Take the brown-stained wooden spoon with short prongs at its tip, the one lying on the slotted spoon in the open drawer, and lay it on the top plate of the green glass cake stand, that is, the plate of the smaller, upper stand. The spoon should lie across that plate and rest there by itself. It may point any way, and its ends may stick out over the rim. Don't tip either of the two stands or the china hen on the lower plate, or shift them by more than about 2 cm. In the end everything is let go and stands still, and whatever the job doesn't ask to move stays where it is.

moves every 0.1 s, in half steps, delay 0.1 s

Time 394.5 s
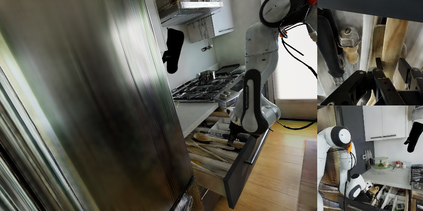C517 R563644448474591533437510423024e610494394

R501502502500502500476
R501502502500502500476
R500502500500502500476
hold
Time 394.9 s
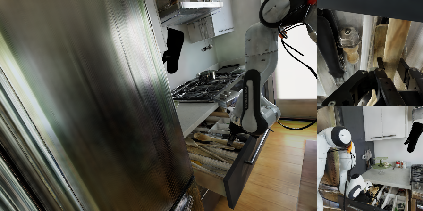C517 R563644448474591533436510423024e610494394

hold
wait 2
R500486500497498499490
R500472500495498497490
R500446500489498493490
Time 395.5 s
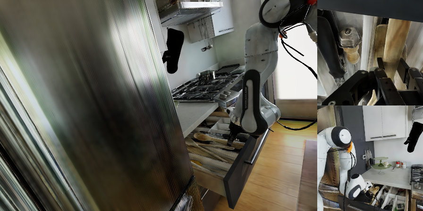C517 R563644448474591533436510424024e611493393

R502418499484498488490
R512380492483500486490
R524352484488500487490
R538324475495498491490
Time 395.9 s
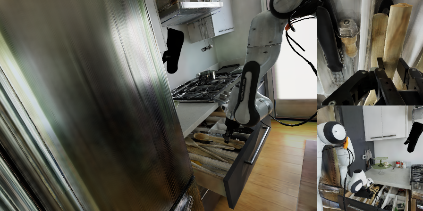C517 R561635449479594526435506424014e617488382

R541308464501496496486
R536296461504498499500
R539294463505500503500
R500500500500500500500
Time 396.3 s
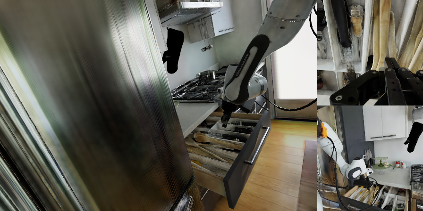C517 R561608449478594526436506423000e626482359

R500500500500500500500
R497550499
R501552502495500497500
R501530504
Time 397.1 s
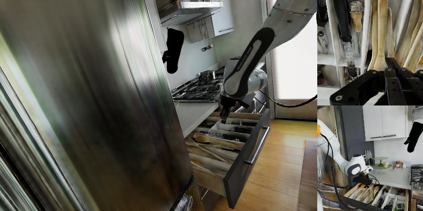C517 R560609449478594525436505423000e628482356

R508494500
R508494500
R508496500
R508498498
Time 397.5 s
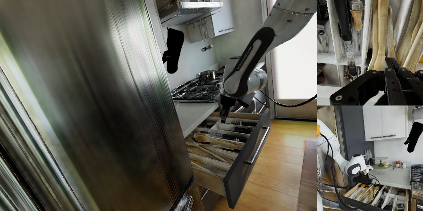C517 R560608449478594526436505424000e628482356

R507500496
R506502494
R506502494
R505502496
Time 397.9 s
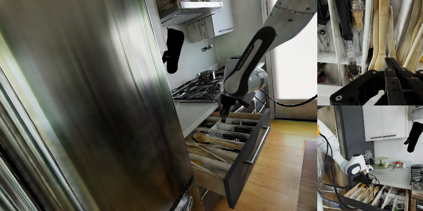C517 R561608449478594526436506424000e628482355

hold
hold
hold
hold
R495520506502498499537
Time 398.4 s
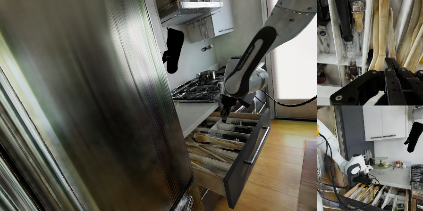C517 R561608449478594526436506424000e628482355

R490538509505498503537
R483576518510496505534
R474610525515494508525
R472630525514496504516
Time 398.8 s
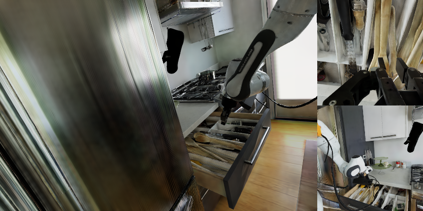C517 R560613449475592530437508422030e625482361

R481608521509498503506
R482608524510498505500
R482588524507500508500e474548651
R482578524504502511500e486550643
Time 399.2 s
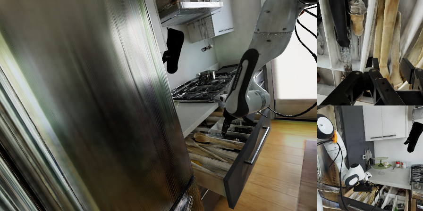C517 R560627451475590535440514421036e618486377

R479558515499504511500
R474536512499502509500
R473516513500500508500
R474504512500500506500
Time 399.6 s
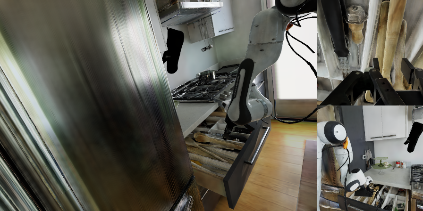C517 R560634451473590535439512422036e616489388

R481502512
R483502512
R486504509
R492506507
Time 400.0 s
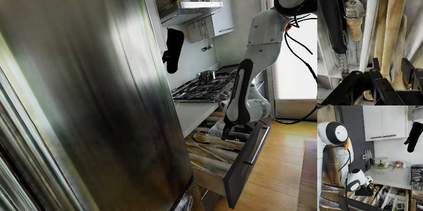C517 R558634452472589535439512422036e616490390

R495506504
hold
hold
hold
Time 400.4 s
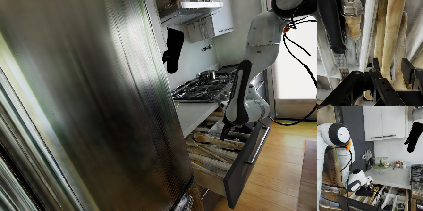C517 R557635453471589535438510422036e616491392

R501496497
R501496497
R502496499
R504496499
R504496499
R504496499
R504496499
R504496499
R504496499
R504498499
R503498497
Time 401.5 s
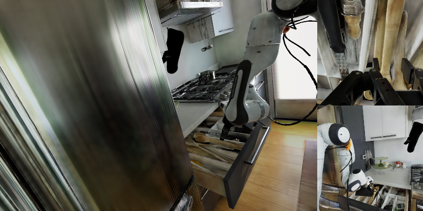C517 R557634453471589535439511422036e616491392

R503500497
R503502497
R503502497
hold
hold
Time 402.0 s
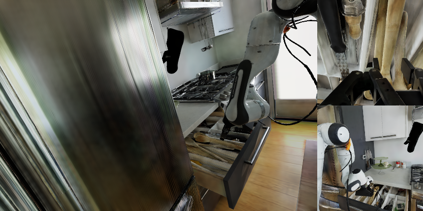C517 R557634453471589535439511422036e616491391

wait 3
R501516497
R501530496497500497500
R503546495494500495500
R498560494494500494500
R495564497494502495500
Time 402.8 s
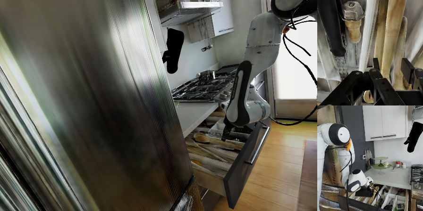C517 R559637451473590533440511421036e615492393

R490562503
R488552510
R492546513
R493536513
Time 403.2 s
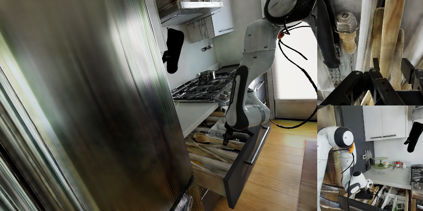C517 R559643450474591531440510421036e613495397

R492528513
R491520511
R491516511
R493514511502502499463
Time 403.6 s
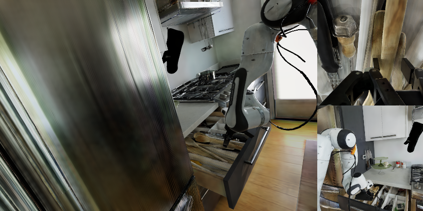C517 R558645450474591531440510421036e612496400

R493514511502502499463
R494514508502502499466
R495512506500502500476
R498512501498500501485
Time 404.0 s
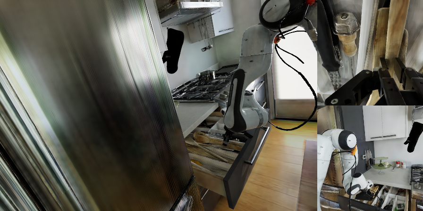C517 R558645452474591533439511422012e612497400

R499512498497500499488
R499512498497500499488
R499512498497500499488
R499512498
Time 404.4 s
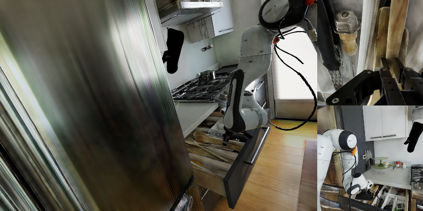C517 R558645452474591534439512422012e611497400

R499512496
R499512496
R499512496
R501506496496500501526
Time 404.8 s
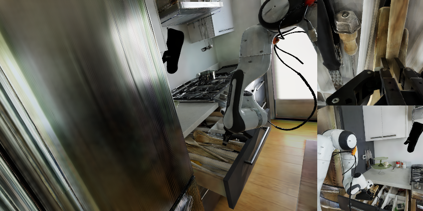C517 R558645452474591534439512422012e611497400

R501500496496500501526
R501492496496500501526
R501484496496500501517
R503474495496500501508
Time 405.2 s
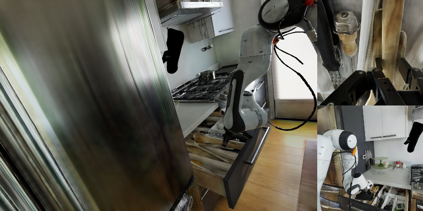C517 R557645452474591534439512422038e611497400

R504468492
R506470492
R507474489
R509478489
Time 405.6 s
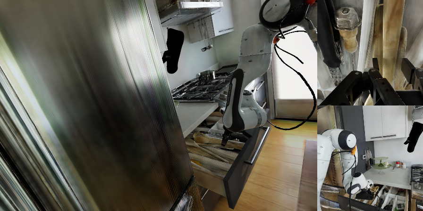C517 R557644453474590534439512422038e611497400

R510482486
R510484486
R510484484
R511484488
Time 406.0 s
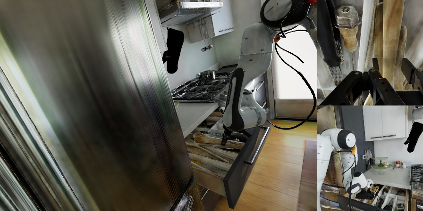C517 R557643453474591533439511421038e612496398

R509486489
R506490492
R503496495
hold
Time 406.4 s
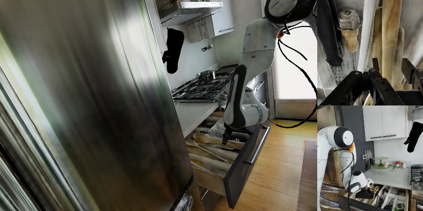C517 R559641451474591532439510421038e613494396

R496504501
R494504502
R495504504
R497504503
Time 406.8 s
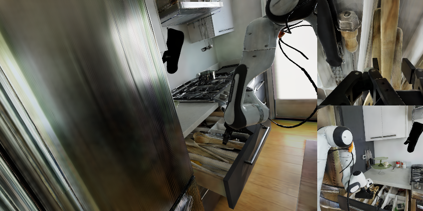C517 R558641451474591532439510422038e614493395

R497504503
R497504503
R497504503
R497504503
R497504503
R497504503
R497504505
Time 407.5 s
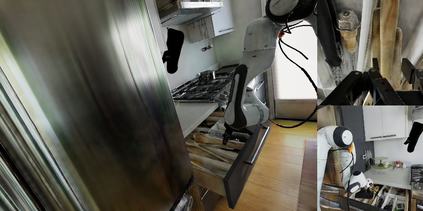C517 R558641451474591532439510421038e614494395

R497502505
R499500504
hold
hold
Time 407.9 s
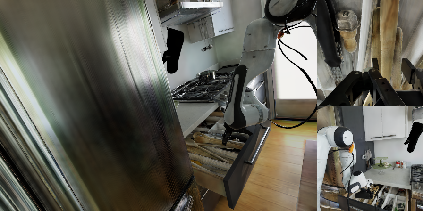C517 R558641451474591532439510422038e613494396

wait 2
R504500499503500495507
R507502496503500491507
R510502491504500486505
R510498484505498484500
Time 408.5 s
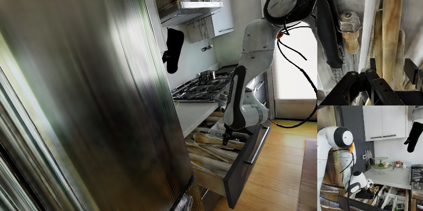C517 R559643451477592533439512422045e610494394

R509496482505498484500
R511494482503498484500
R508492487503498489500
R510494486501498489500
